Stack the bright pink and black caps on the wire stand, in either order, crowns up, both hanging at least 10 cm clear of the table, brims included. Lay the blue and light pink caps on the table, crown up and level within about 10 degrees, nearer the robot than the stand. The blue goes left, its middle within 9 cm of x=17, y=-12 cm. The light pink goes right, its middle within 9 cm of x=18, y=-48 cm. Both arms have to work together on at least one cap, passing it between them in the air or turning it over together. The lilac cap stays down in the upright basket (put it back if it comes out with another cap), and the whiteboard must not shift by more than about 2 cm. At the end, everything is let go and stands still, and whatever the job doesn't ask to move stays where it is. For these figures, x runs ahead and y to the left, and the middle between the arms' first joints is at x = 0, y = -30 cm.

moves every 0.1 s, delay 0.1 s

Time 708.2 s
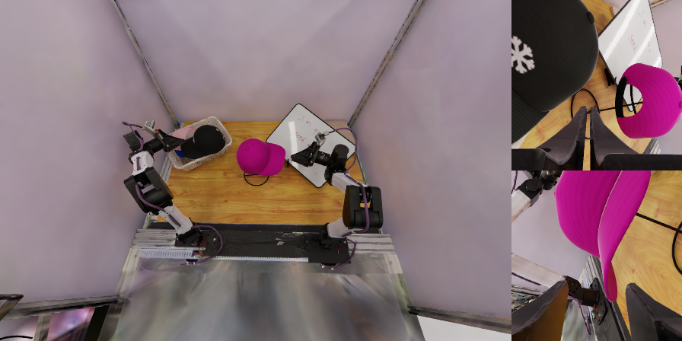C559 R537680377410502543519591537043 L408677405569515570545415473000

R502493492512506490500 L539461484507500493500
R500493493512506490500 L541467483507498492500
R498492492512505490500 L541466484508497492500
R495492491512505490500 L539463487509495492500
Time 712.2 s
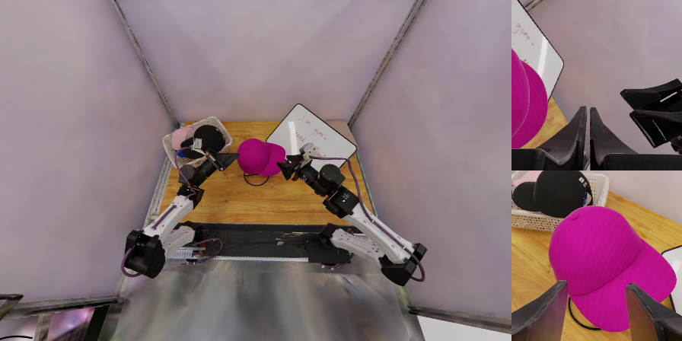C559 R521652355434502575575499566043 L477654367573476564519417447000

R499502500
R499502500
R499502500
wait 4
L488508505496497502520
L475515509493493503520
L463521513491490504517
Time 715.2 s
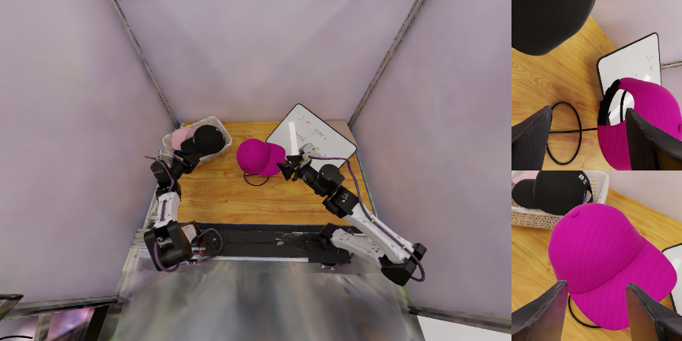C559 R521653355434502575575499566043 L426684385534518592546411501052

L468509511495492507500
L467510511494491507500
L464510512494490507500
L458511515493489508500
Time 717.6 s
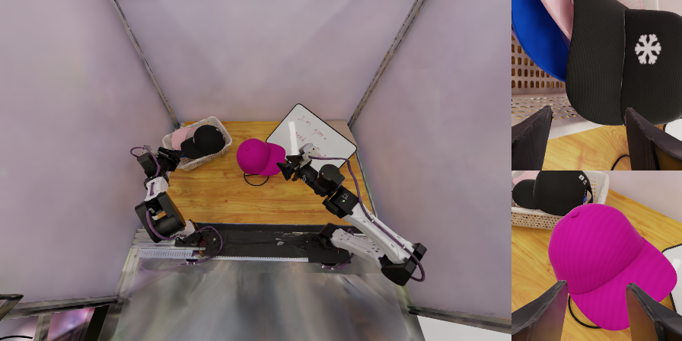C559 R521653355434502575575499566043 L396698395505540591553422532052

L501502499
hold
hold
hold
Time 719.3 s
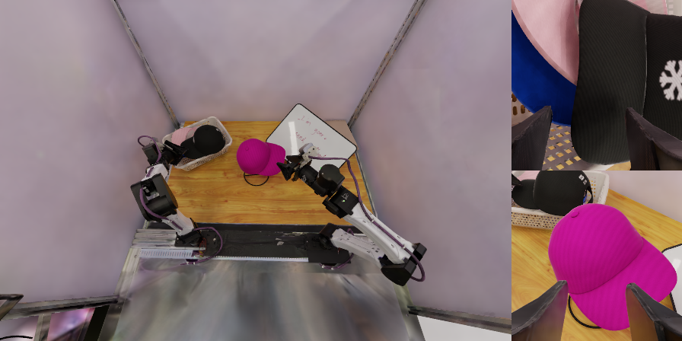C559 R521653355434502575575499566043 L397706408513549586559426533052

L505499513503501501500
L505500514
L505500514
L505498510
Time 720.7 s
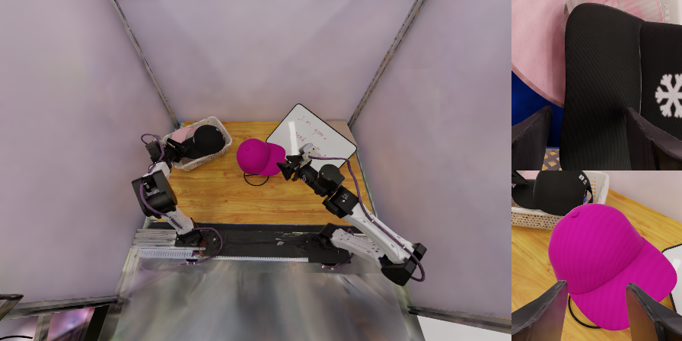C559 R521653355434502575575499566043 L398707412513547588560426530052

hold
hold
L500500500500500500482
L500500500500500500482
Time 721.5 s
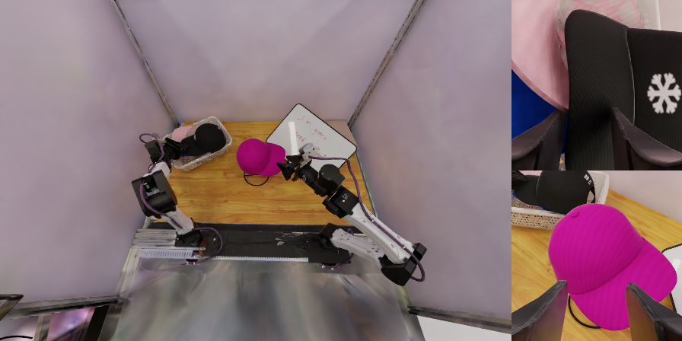C559 R521653355434502575575499566043 L399702415515539591557421524029

L514460498524502486473
L515455499526503487477
L516454499527502487482
L517456499527503488486
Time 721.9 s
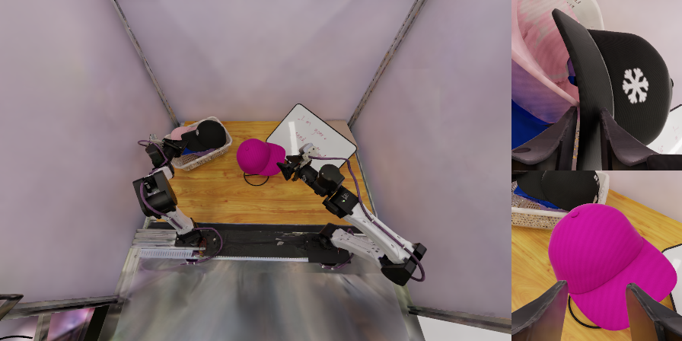C559 R521653355434502575575499566043 L402692416518516597544411506011

L515457498518503491493
L511454497511502492495
L516441494507504493495
L522428492506507493495
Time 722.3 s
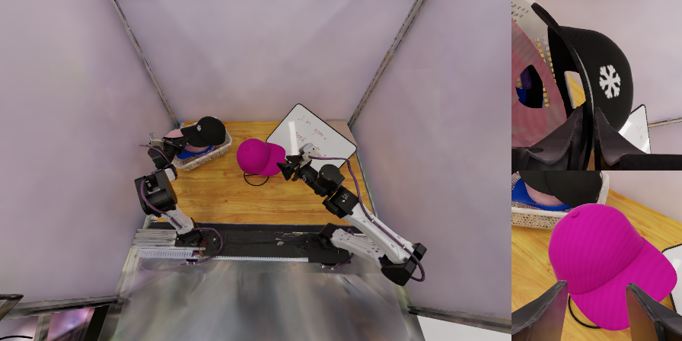C559 R521653355434502575575499566043 L407684417522500598536407492005

L534421490506511490495
L543427487503514487495
L550440485499517484495
L553448484496519482495
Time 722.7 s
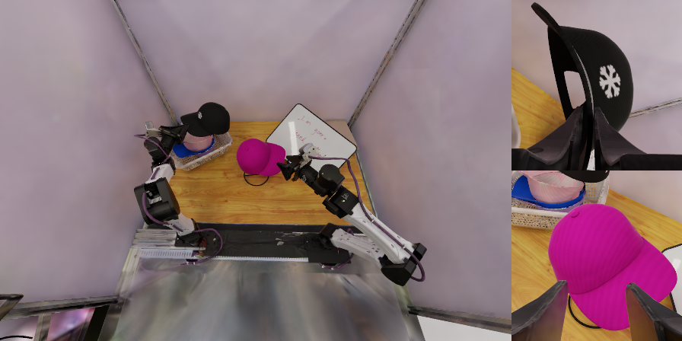C559 R521653355434502575575499566043 L416661416530490595528406482005

L549457482495518484495
L546463479496517486495
L542468477497515488495
L542476475497514491495
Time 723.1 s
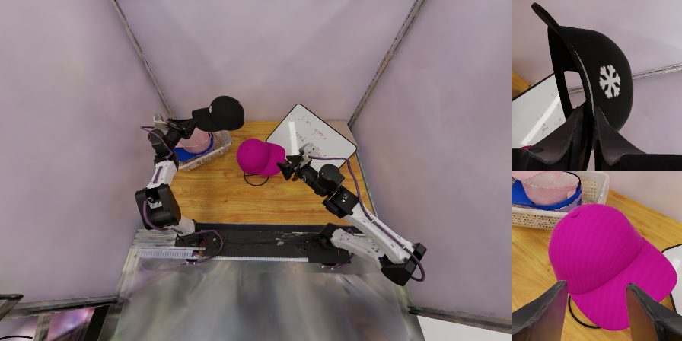C559 R521653355434502575575499566043 L431650412544488589512402482005

L543481473498513493495
L543484471498513494495
L544492471499514495495
L543502473498514495495
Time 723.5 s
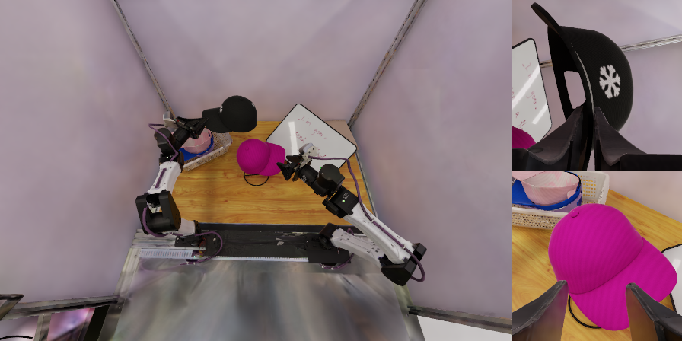C559 R521653355434502575575499566043 L445644406555486582503402481005

L539510477497513495495
L529509482499510496495
L523504485501509496495
L519502488503508497495
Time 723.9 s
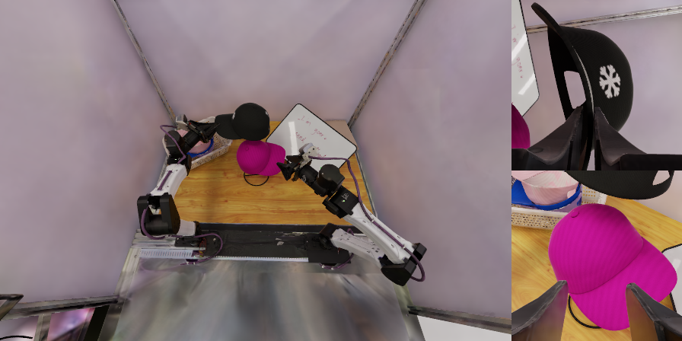C559 R521653355434502575575499566043 L457647401565487575497401485005

L518504489503508497495
L517508492502508497495
L514509493501507497495
L511507494500505498495
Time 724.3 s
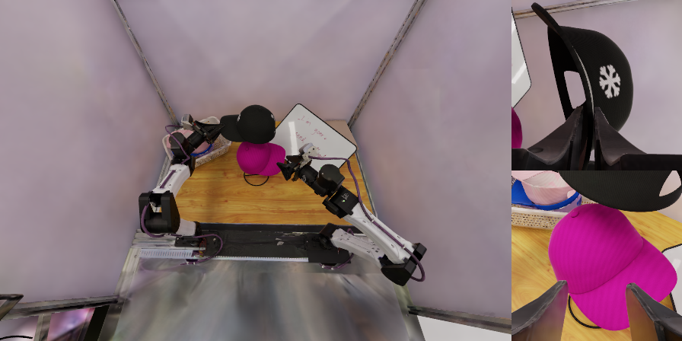C559 R521653355434502575575499566043 L462647399570483570494402482005

L510505493501505498495
L509505493501504498495
L509507493500505498495
L508509494499504498495
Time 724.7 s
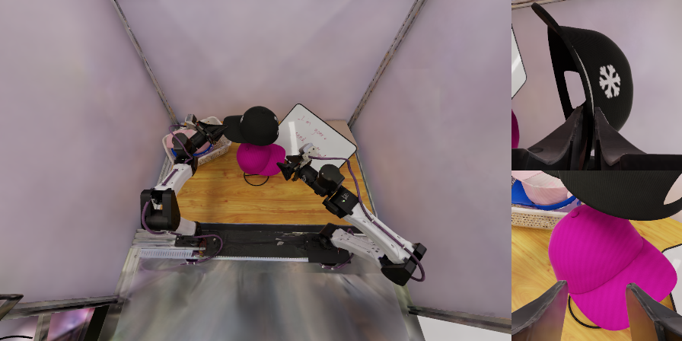C559 R521653355434502575575499566043 L465648398572481567492402481005

L505507495499503499495
L503506495
L501505496
L501505496
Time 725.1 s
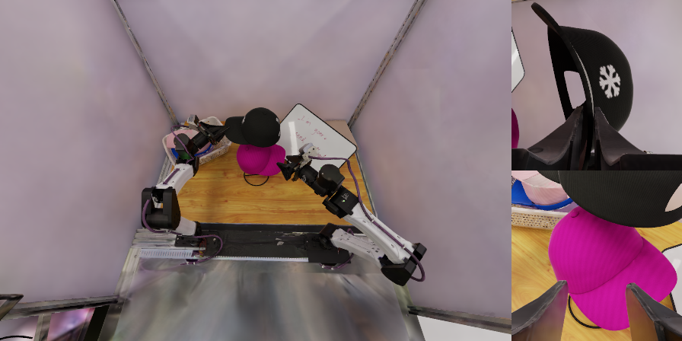C559 R521653355434502575575499566043 L467649398574481565491402481005

L501505496
L501505496
L501505497
L501502497
L500500498
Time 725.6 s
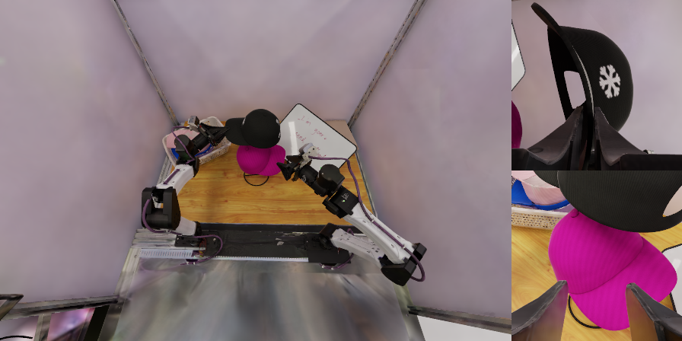C559 R521653355434502575575499566043 L467650397574481565490402483005

L500499499
hold
hold
hold
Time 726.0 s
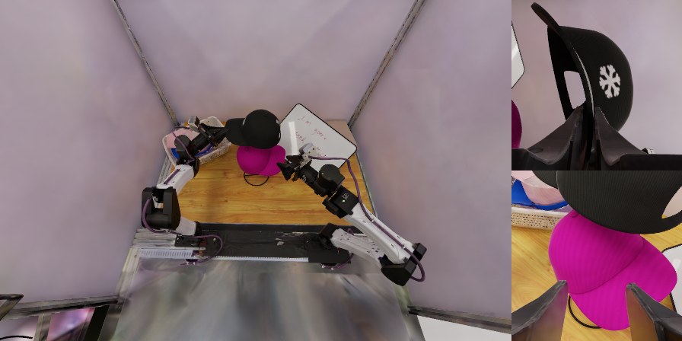C559 R521653355434502575575499566043 L467650397574481564490402483005

hold
L496514500500505502495
L492528501500511505495
L491533502499512505495
L487542504498513506495
L486541501499514506495
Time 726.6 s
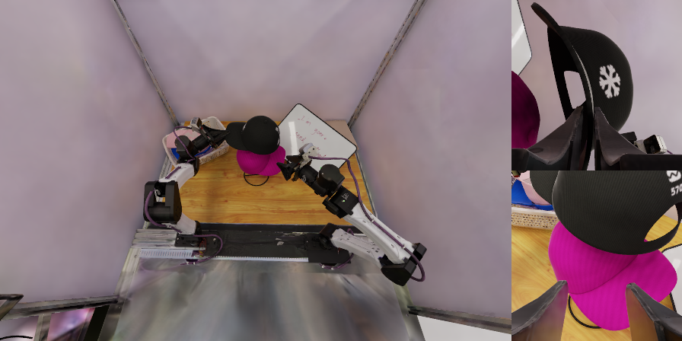C559 R521653355434502575575499566043 L467657397580484558492402484005

L490530498501512505495
L490528498501508504495
L490525497502505502495
L488528498502503502495
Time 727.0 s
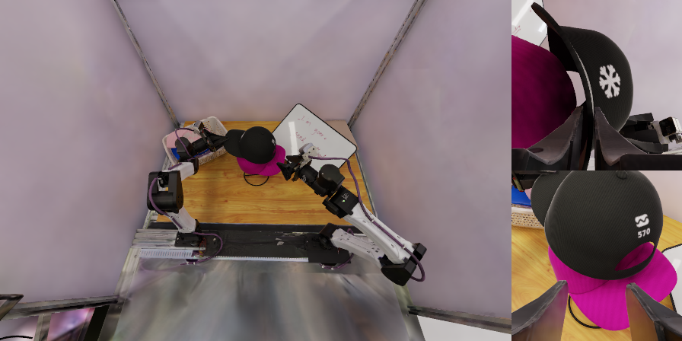C559 R521653355434502575575499566043 L464667397587488548494401486005

L486535502
L489527503
L492516502
L494507501501499500520
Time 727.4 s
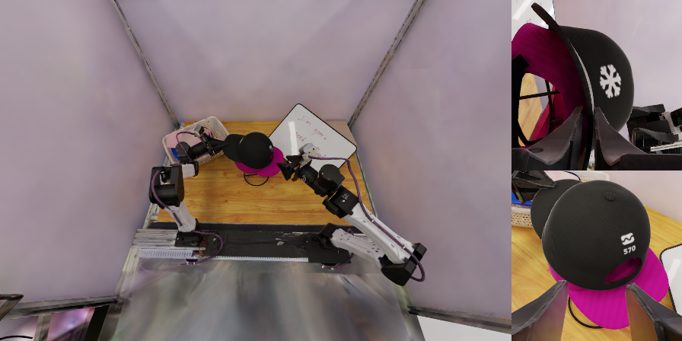C559 R521653355434502575575499566043 L462675397588488546494401486005

L494507501500499501520
L493508502498499500540
L493509503497499500527
L480506509497498501519
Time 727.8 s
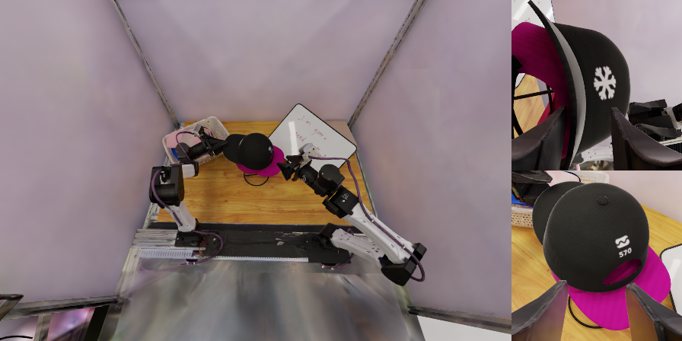C559 R521653355434502575575499566043 L462675396588487546494402483038

L468502513
L472497511
L469490513503500505505
L470486511507502509505
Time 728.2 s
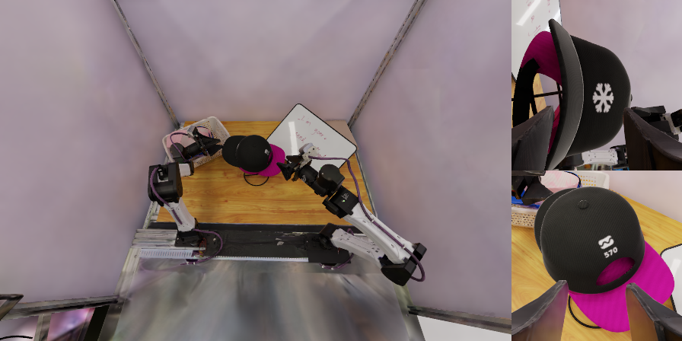C559 R521653355434502575575499566043 L453677399586489549495401486050

L474487510507502509500
L473491510508501514507
L476496508508501518507
L476494507510501522511
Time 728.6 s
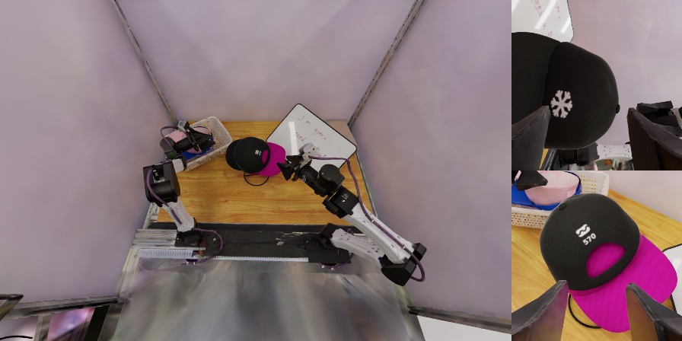C559 R521653355434502575575499566043 L444674403587493548505402479058

L474488505514500525507
L475487502515500526511
L475492500514501527507
L473495499513501528506
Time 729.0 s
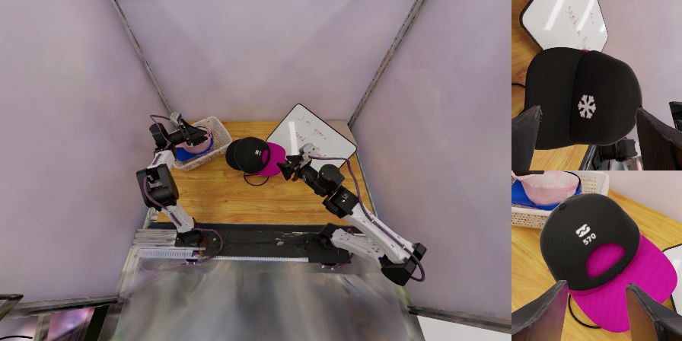C559 R521653355434502575575499566043 L436671408586505551524409467071

L470495497514500529500
L467496497514500531500
L466502498513499532500
L467506497511499531500
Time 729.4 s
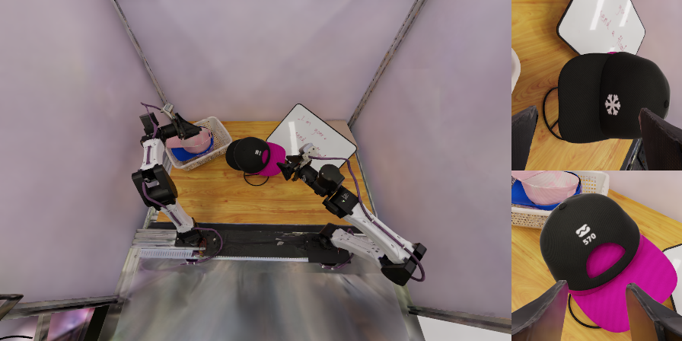C559 R521653355434502575575499566043 L428666411583515554544423454074

L469506495510500530500
L473506493509500528500
L475504494509500526500
L475502496509500526500
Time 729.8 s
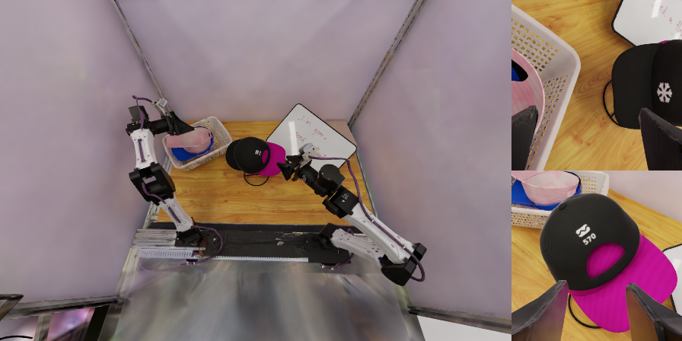C559 R521653355434502575575499566043 L417666413575530559565446446074

L474498499510500526500
L473496501511500526500
L472496501511500525500
L481498498507500518500
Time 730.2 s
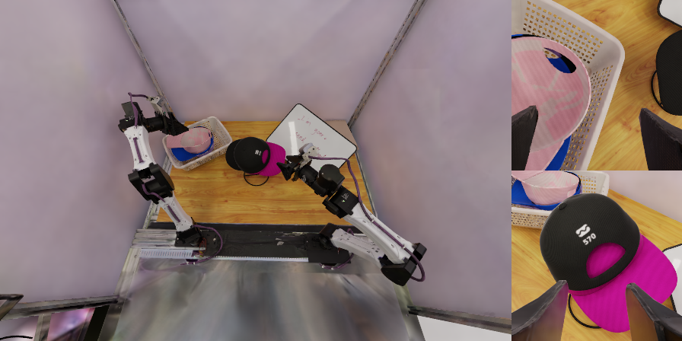C559 R521653355434502575575499566043 L408664415565540565576471442074

L482497499507500517500
L484497499507500516500
L484494500507501516500
L487492499506501513500
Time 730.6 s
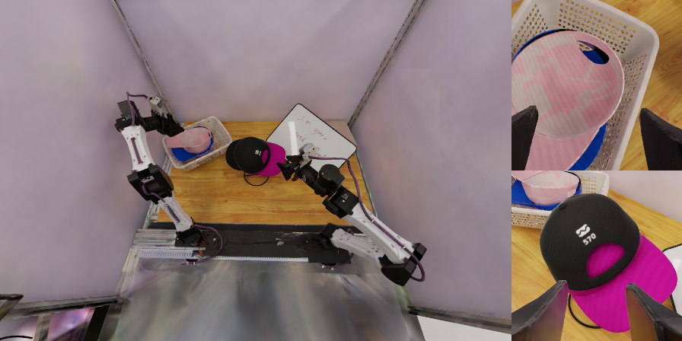C559 R521653355434502575575499566043 L402665416558545568580487441074

L489489499506501511500
L492493498505501509500
L492495498504500509500
L491494498505500509500
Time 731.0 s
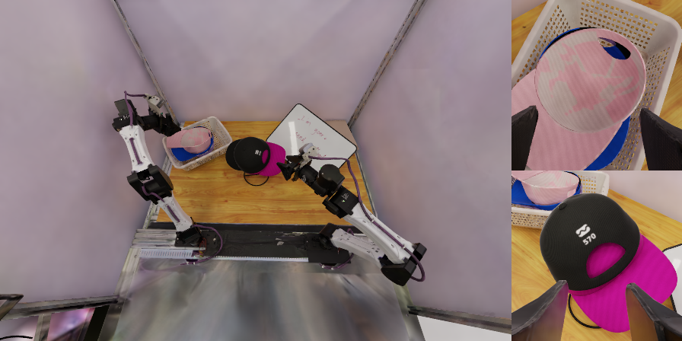C559 R521653355434502575575499566043 L399664417553546571580499441074

L491492499505500510500
L491491499506500510500
L494491498505500508500
L497490497504501506500
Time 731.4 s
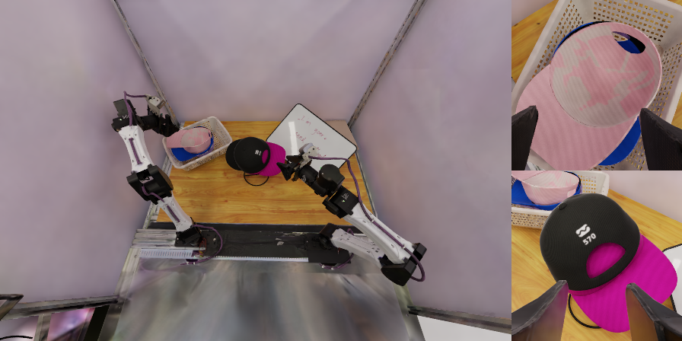C559 R521653355434502575575499566043 L396664418549548573581506441074

L499490496503501504500
L501490495503501503500
L501490495502501502500
L501490495502501502500
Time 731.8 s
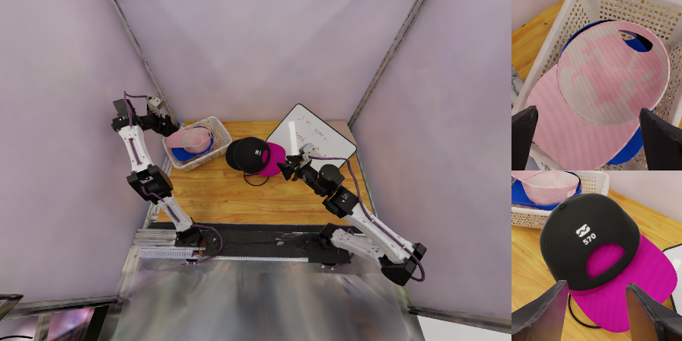C559 R521653355434502575575499566043 L395664418548548573580509441074

L501490495
L502491495
L503491495
L503493496
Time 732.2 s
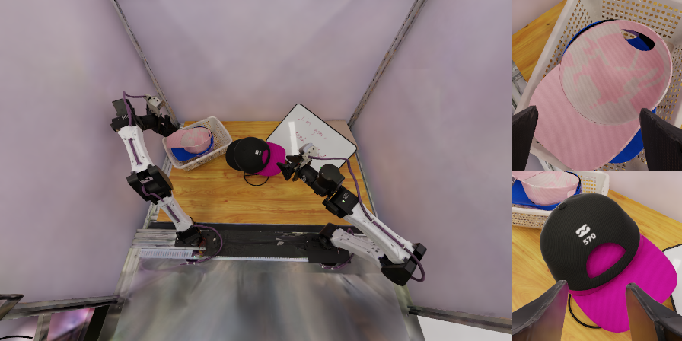C559 R521653355434502575575499566043 L395663418548548574580511441074

L503494497
L502497499
hold
hold
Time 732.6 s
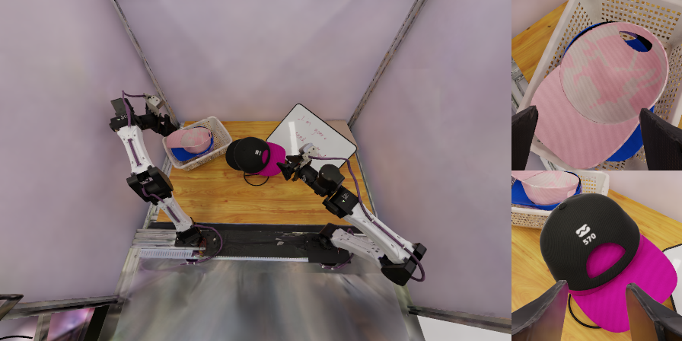C559 R521653355434502575575499566043 L395661417548547574580512441074

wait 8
L511512501496502500493
L522522501492504500493
L528530500489505500495
L536539500485506500492
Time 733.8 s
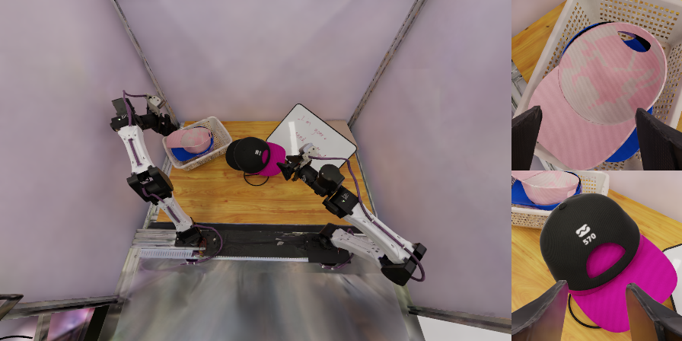C559 R521653355434502575575499566043 L397662417549548573579511440068

L537544499483506500493
L532544499483505501494
L531549499482505501492
L531553499480505501492
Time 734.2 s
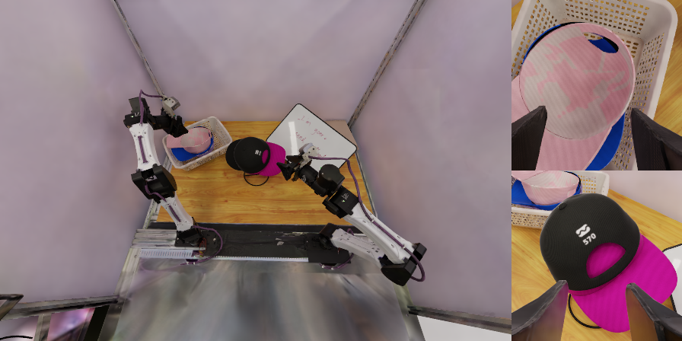C559 R521653355434502575575499566043 L409669417553556564574505433059

L530553499480505500495
L532553498480505500492
L532551497481505501493
L526543497484504501495
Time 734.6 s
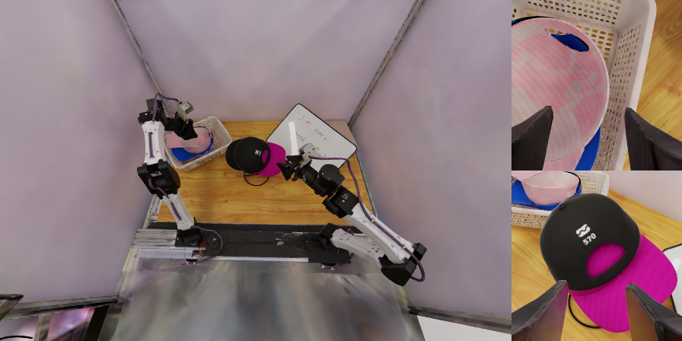C559 R521653355434502575575499566043 L419680418557564552569497428049

L519540496486502500500
L512538496488501500500
L506539496490499500500
L505539499493499500500
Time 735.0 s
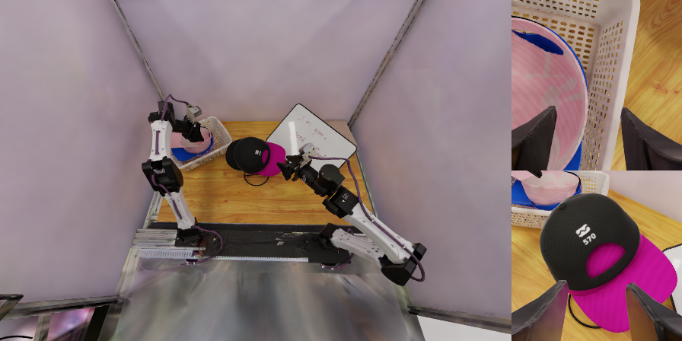C559 R521653355434502575575499566043 L425687416558569544567490426046

L504539501495499500500
L503534503
L503522505
L502512505
